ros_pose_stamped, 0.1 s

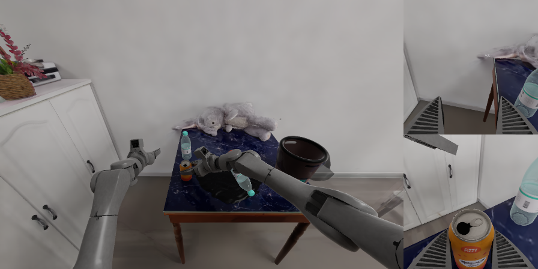R 648 115 83, 44 68 -58, 85 -53 1, 68. L 685 314 171, 88 9 -46, 14 -99 9, 92. Base. Camera 48 28 696, 84 0 -54, 0 -100 0
right_pose: {position: {x: 0.6481, y: 0.1155, z: 0.0826}, orientation: {x: -0.778, y: -0.432, z: -0.401, w: 0.217}}
right_gripper: {position: 0.0683}
left_pose: {position: {x: 0.6847, y: 0.3140, z: 0.1713}, orientation: {x: -0.851, y: -0.085, z: -0.518, w: 0.001}}
left_gripper: {position: 0.0917}
base: {forward: 0.0000, left: 0.0000, turn_left: 0.000}

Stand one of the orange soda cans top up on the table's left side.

right_gripper: {position: 0.0926}
left_pose: {position: {x: 0.6846, y: 0.3141, z: 0.1710}, orientation: {x: -0.852, y: -0.085, z: -0.517, w: 0.001}}
left_gripper: {position: 0.0926}
base: {forward: -0.0001, left: 0.0000, turn_left: 0.000}
